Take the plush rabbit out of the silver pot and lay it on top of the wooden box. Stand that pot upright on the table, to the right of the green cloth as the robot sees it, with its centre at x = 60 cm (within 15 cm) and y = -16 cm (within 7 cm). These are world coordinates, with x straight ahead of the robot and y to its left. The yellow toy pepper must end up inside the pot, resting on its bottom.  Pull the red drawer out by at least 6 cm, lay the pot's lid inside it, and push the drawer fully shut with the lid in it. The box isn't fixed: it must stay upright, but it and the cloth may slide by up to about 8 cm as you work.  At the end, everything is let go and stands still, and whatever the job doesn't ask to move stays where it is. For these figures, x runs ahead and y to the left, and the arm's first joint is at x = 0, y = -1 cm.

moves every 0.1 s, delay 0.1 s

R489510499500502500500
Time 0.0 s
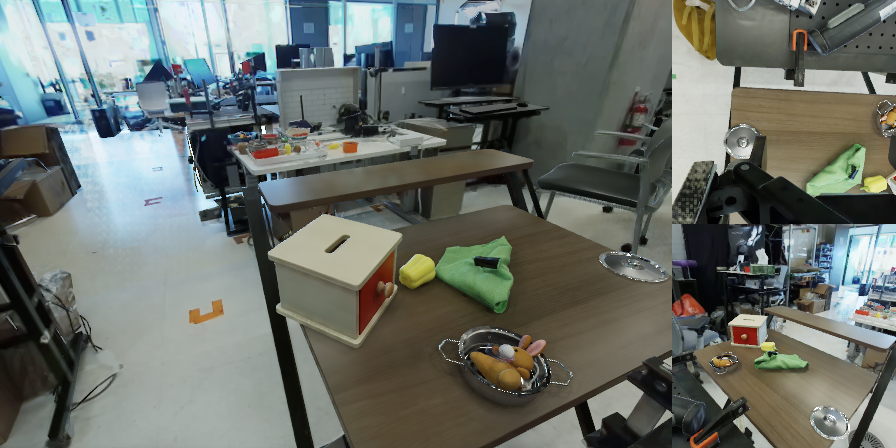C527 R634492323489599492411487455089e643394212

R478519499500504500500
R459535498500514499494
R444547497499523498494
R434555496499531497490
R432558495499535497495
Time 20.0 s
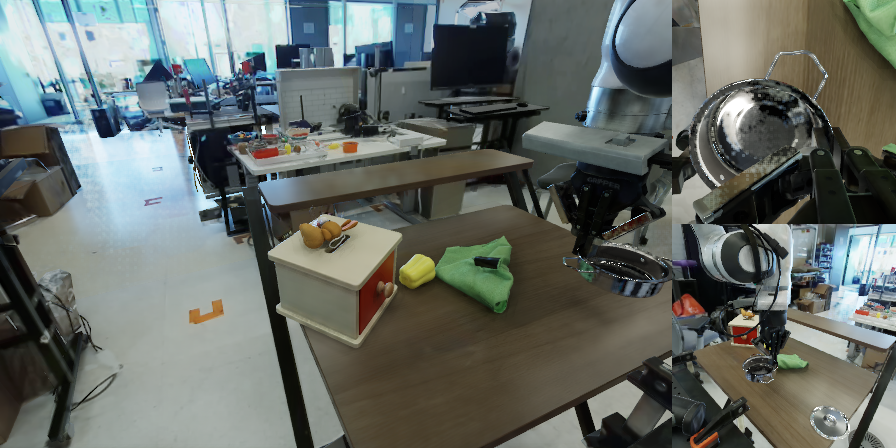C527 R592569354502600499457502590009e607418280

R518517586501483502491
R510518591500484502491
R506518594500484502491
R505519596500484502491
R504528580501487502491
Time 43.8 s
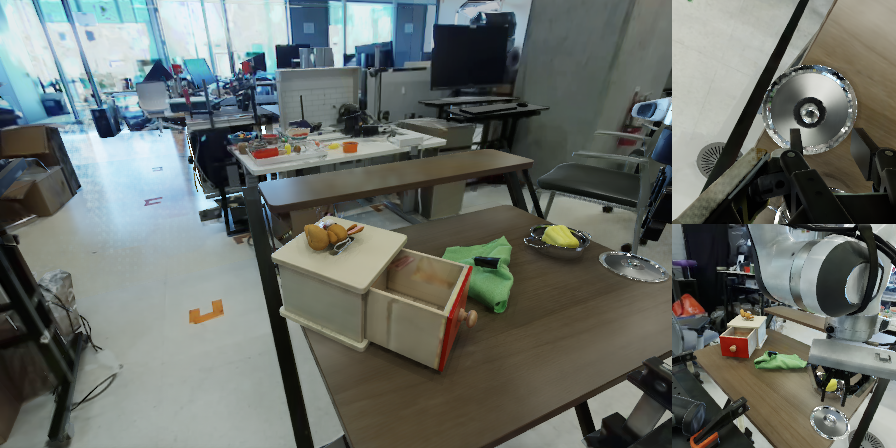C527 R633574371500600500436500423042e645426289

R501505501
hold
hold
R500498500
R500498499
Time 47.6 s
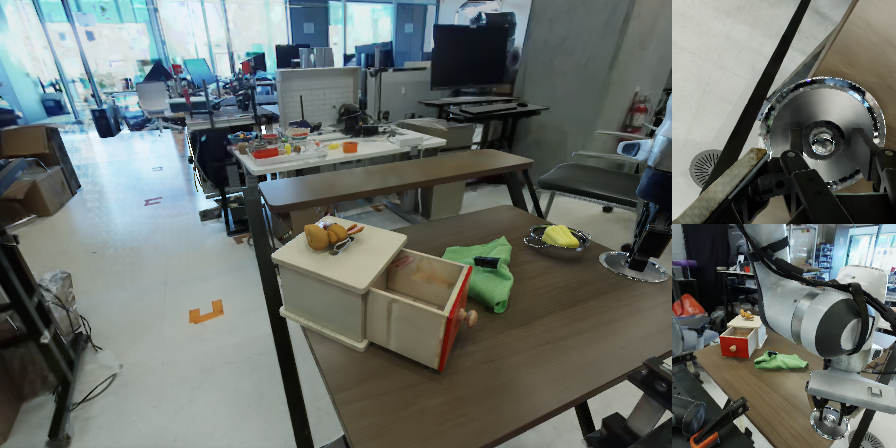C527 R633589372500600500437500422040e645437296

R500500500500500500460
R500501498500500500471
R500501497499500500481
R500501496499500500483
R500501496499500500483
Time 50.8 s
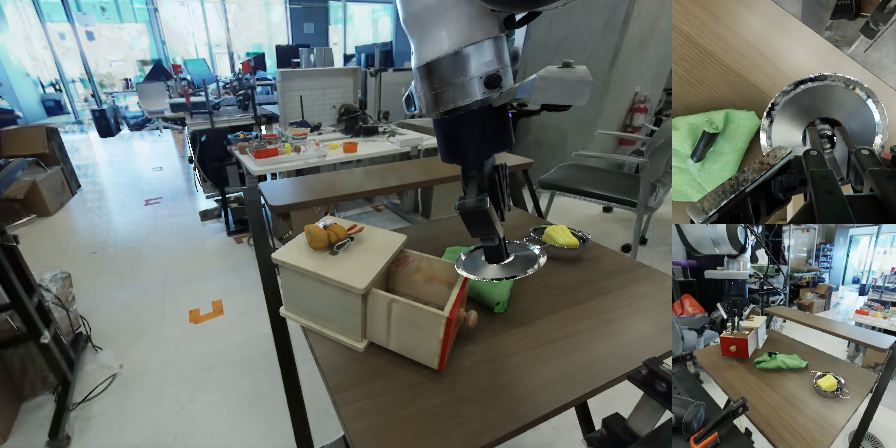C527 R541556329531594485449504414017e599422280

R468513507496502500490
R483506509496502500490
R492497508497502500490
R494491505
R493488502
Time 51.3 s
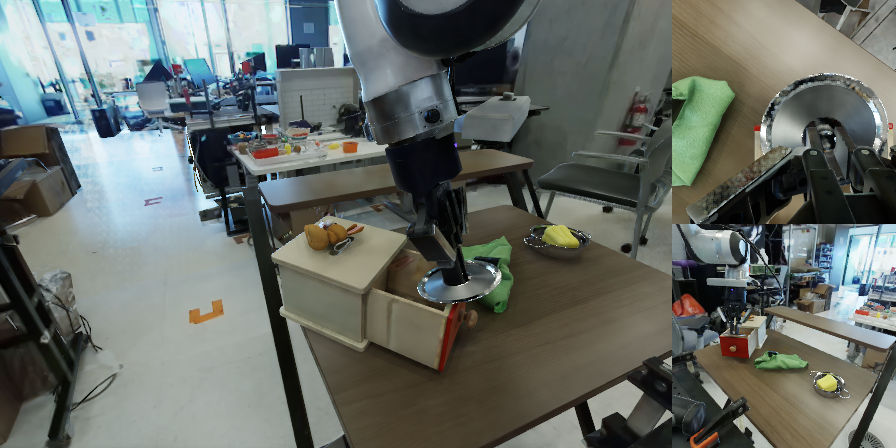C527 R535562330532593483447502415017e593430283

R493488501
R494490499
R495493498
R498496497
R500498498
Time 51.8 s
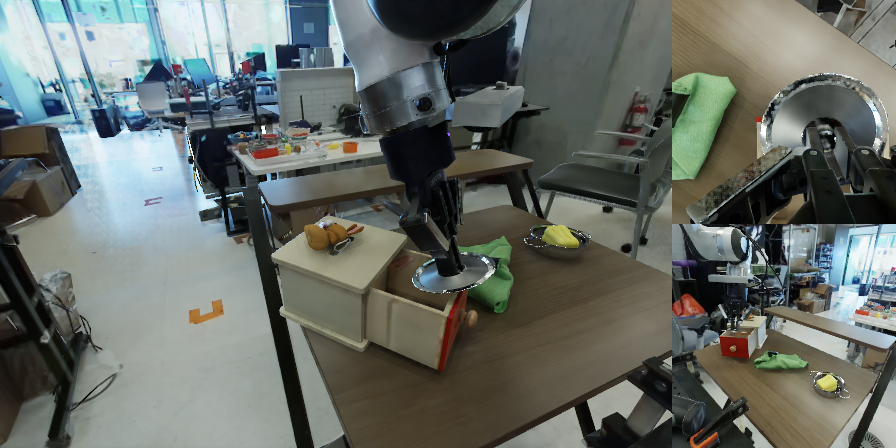C527 R533559331531593481446501416017e592430283

R501499498
hold
hold
hold
hold
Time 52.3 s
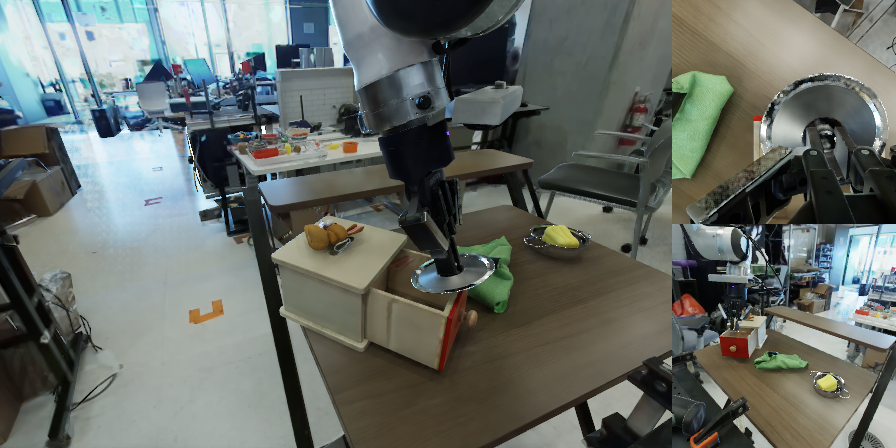C527 R533559330531593481447500415017e593430283

hold
hold
hold
hold
hold
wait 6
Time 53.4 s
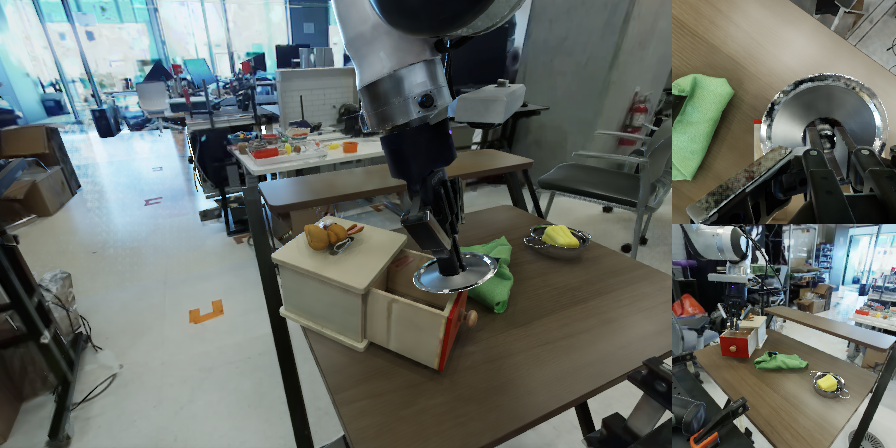C527 R534559330531593481447500415017e592430283

hold
R492504506
R484508511
R476512516
R469516520
R467521520501500501490
R467524521501500502490
R476527517505500508490
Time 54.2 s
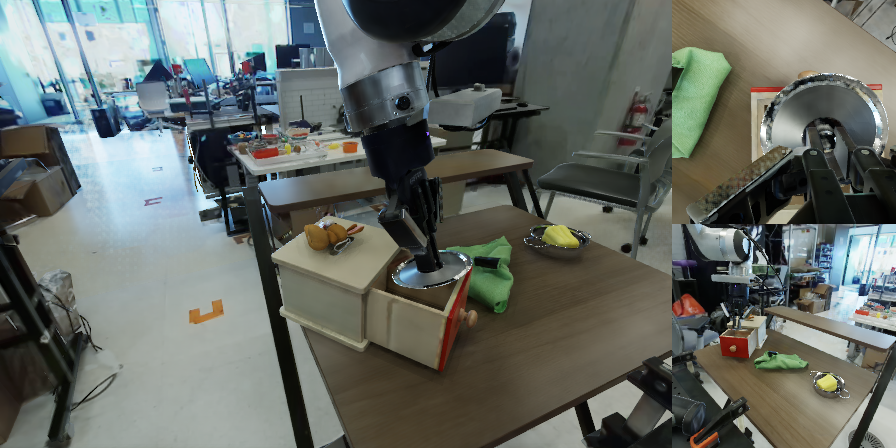C527 R526561334528594482447499415017e591434285

R485528514510500514490
R493529510513499518490
R502528505514499519490
R508526500514499518490
R510523498514500517490
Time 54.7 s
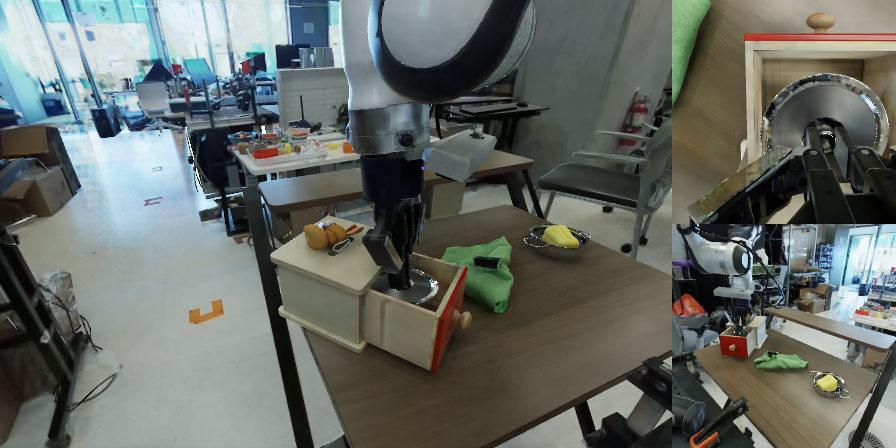C527 R520572338506600494447497415017e592435286

R509522497514500516490
R507521497513500516490
R506514497510500510490
R504507498506500505490
R501501500504500502490
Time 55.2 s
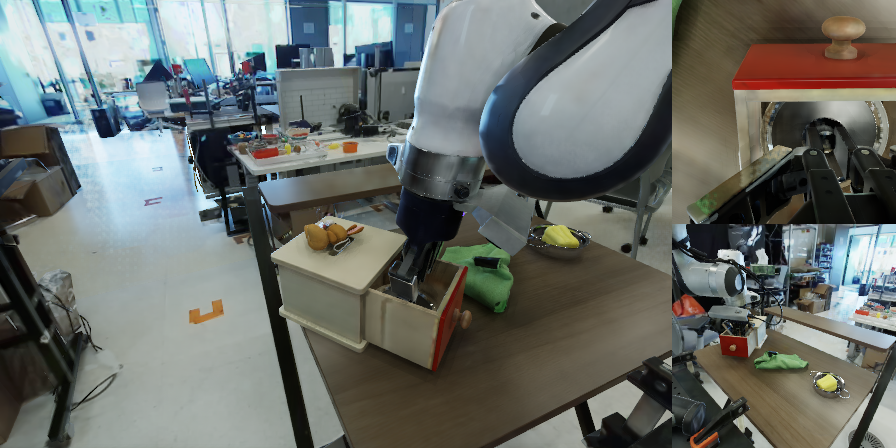C527 R523580337487599506447498415017e596433287

R499498502503500500490
R499497502
R500498502
hold
hold
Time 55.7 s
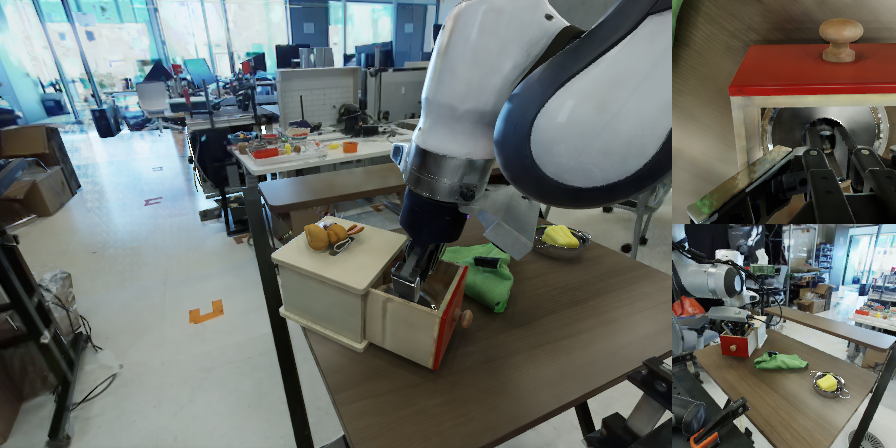C527 R523579337487599508447500415017e596433287

hold
hold
hold
hold
hold
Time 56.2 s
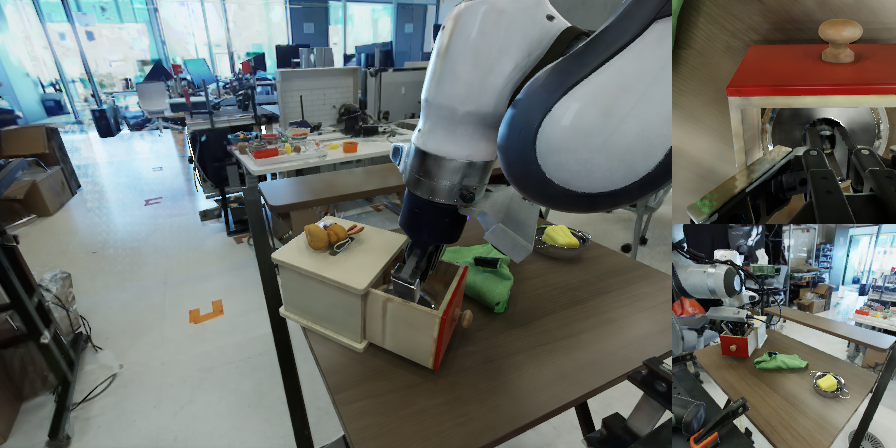C527 R523579337488599508447501415017e595433286

R499500500500500501514
R499500500500500501510
R500486500500500500510
R501472499
R505449497
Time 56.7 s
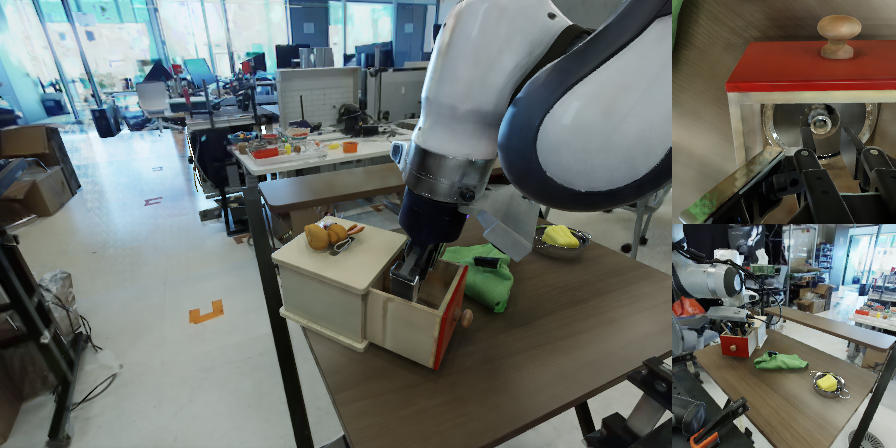C527 R522577338487599510447501415027e597430285

R509431492
R531440477499501502512
R552457463501500504512
R570482452502499506520
R576498446502499507511
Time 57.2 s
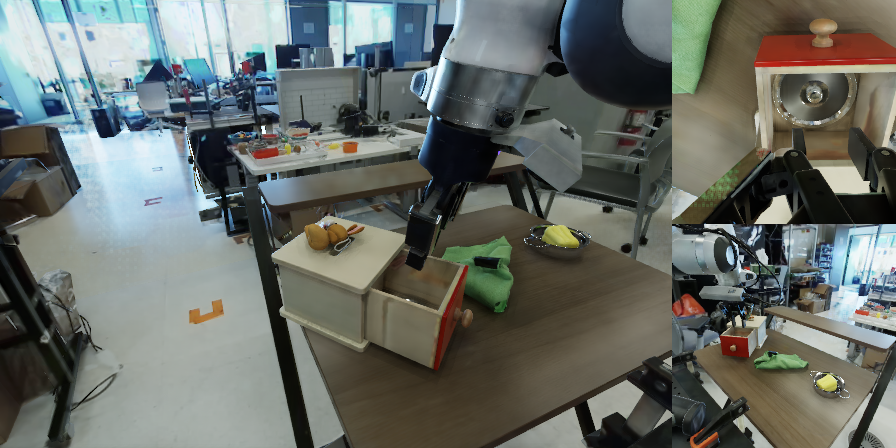C527 R530559333482598513446502416039e603418278

R556523460502499505510
R533541475501499503500
R505550493501498502500
R485554504501499503500
R472542514502499505500
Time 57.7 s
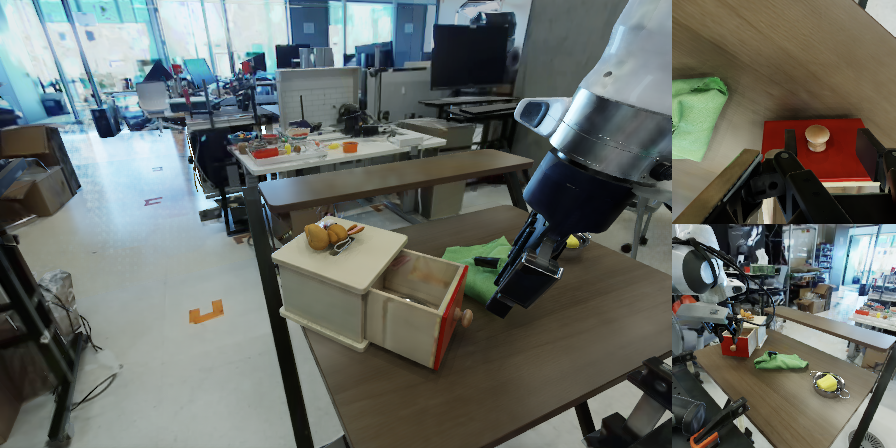C527 R545569323477596515446500416049e604416276

R465530522504500506500
R462519528505500507500
R462512530505500507500
R462510529505501508500
R462509529505501508500
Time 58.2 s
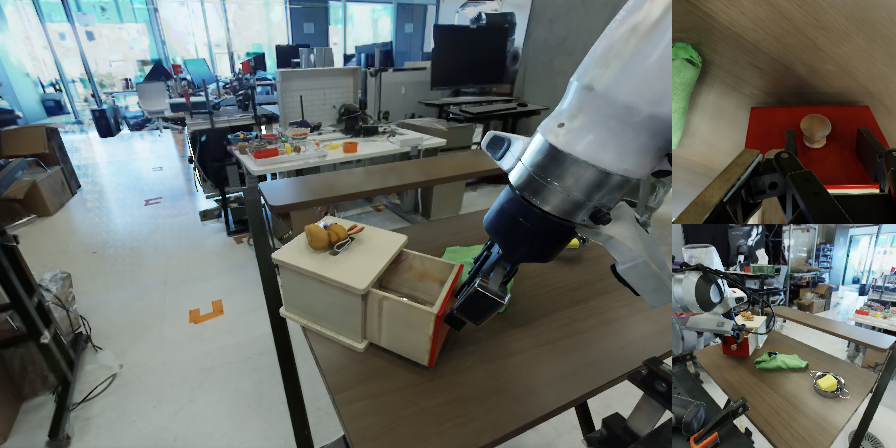C527 R533574329469593520447501415049e596425280

R462510528505501508500
R462511528505501508500
R463511528504501508500
R464512527504501507500
R467512525503502505500
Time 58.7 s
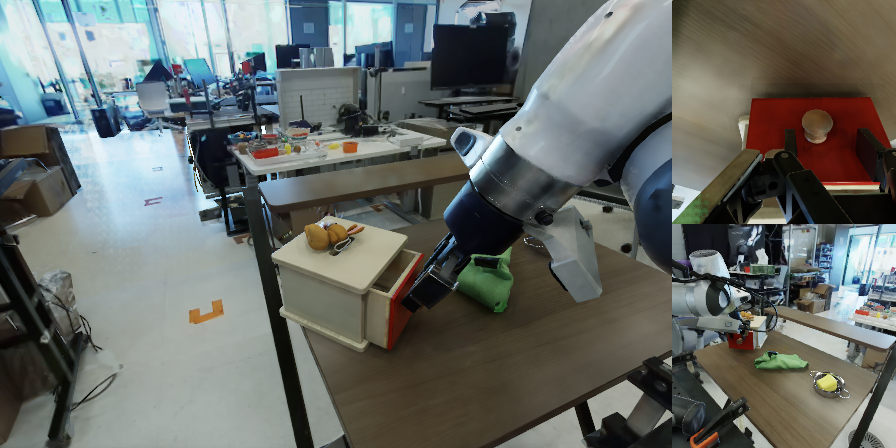C527 R522574336461588525447501415049e592430283

R469511522502502504500
R476511516501501503500
R483510512
R490510509
R493510507
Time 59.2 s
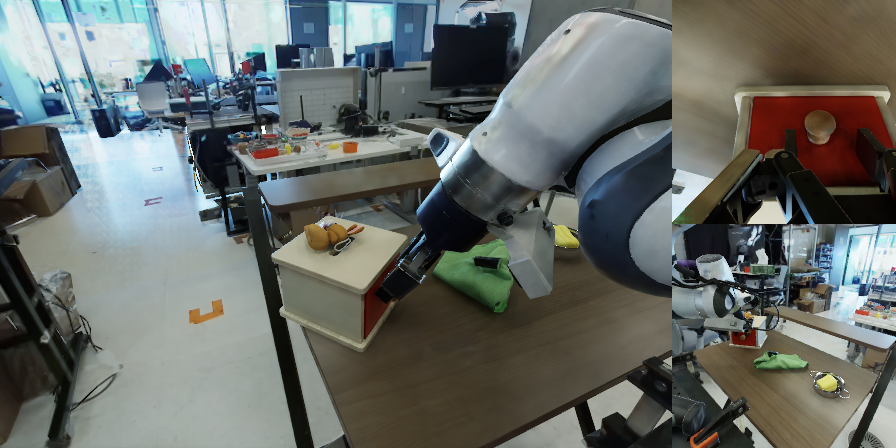C527 R516574340458587527447501415049e590434284

R494509506
R494509506
R504502500
R514494493
R527474485500500500525
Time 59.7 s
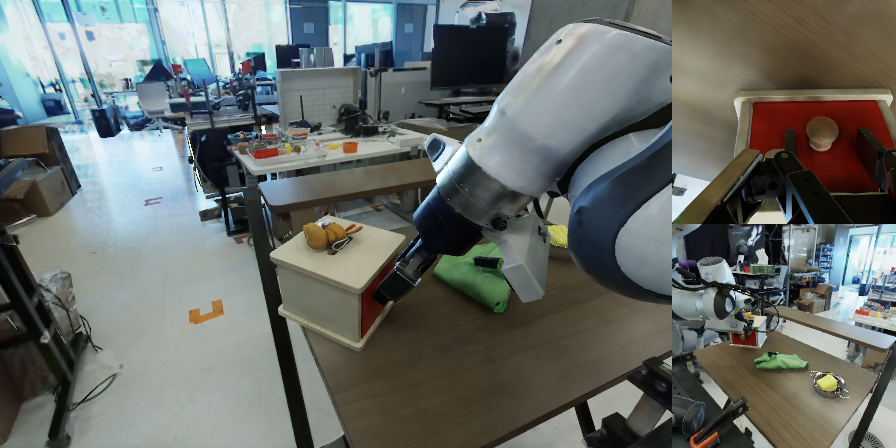C527 R516575341458587527446500416049e591434284

R538456477500500499525
R539448475500499499537
R536446475500498498527
R528460478500498498518
R522476481500497497508
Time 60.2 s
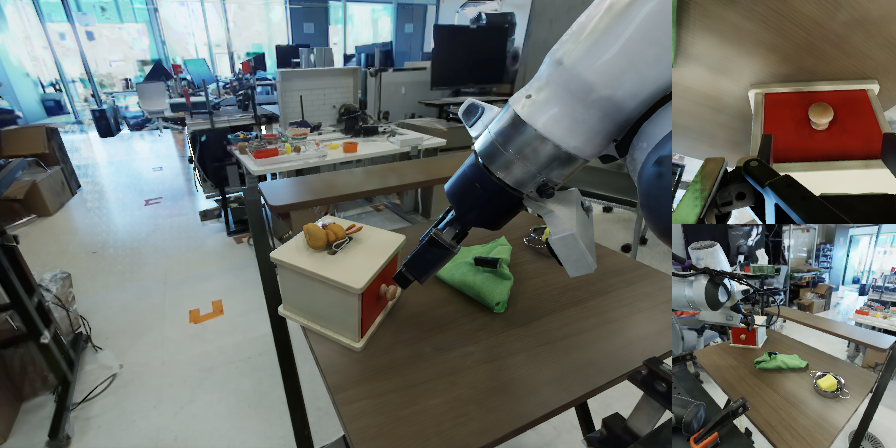C527 R523562338456585528444499417089e596425281

R516488483499497497500
R512495486499497497500
R511496489499497497500
R511496491500498497500
R510495493500498497500
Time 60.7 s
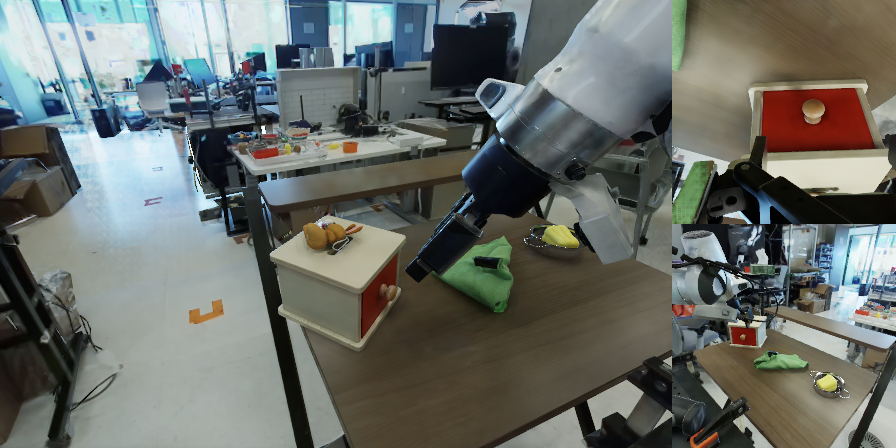C527 R526561335457586527445499416089e599421279

R507495495
R504496497
R502498500
hold
R500502501
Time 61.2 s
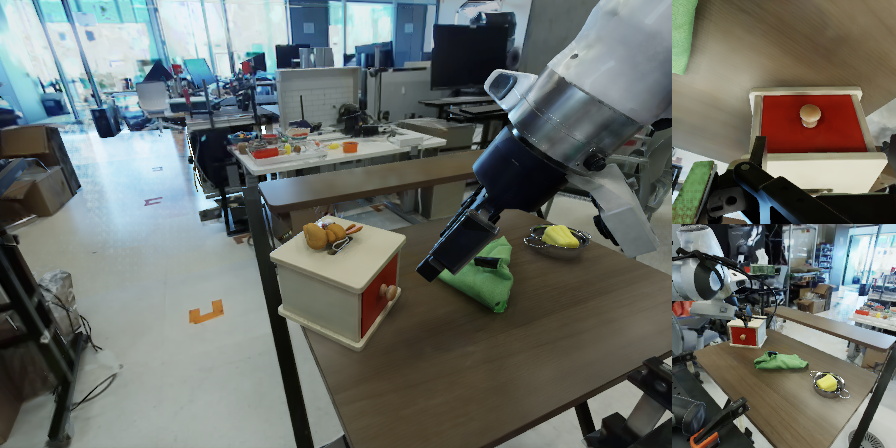C527 R528559333458587527446500416089e600419277

R499503501
R499503501
R499502502
R499502501
R498502501
R498502501
R498502501
R498502501
R498502501
R498501501
R497501502
R497500502
R498500502
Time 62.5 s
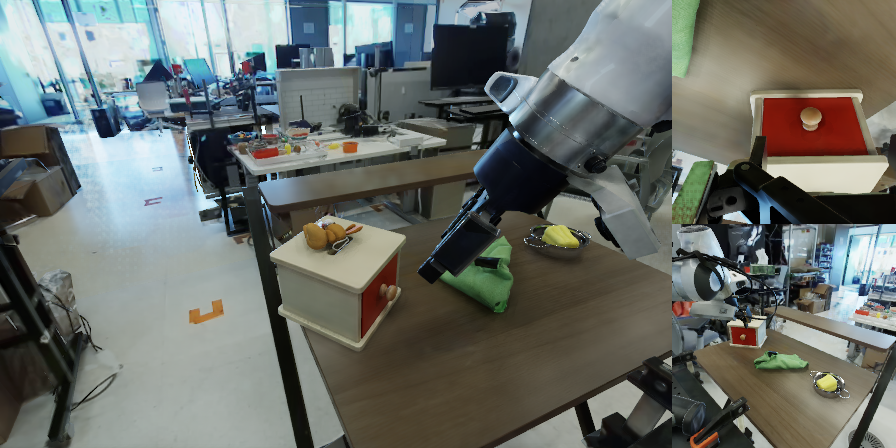C527 R528560333459587527446500416089e600419278

hold
hold
hold
hold
hold
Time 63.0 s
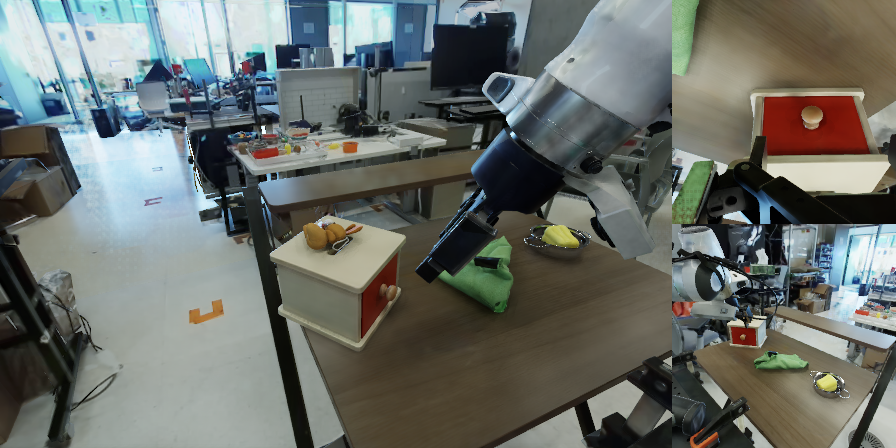C527 R528560334459587527446501416089e600419278

hold
hold
hold
hold
hold
